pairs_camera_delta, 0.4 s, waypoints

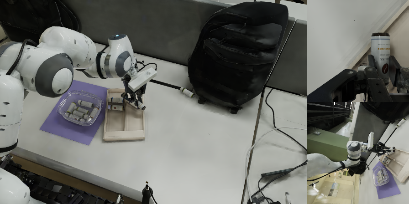R -70 2 1338, 21 75 63, -72 55 -41, 22. Camera 1147, 0 -60 -80

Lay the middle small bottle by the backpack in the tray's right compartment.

position x=-22 y=+26 z=-16 rotation rx=-1.5 ry=+3.6 rz=+3.2 grip=-21
